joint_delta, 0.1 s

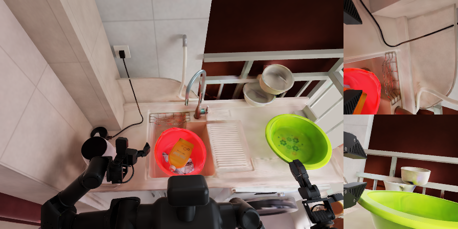R joints 61 -25 -78 -98 -147 58 15, 243 -595 389, 98 15 9, 11 -12 -99, 44. L joints 7 77 48 -150 155 45 75, 368 228 447, 79 -14 -60, -17 -99 1, 108. Camera -87 44 1366, 56 -1 -83, -3 -100 -2

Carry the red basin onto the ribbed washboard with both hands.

R419464502476619526577501
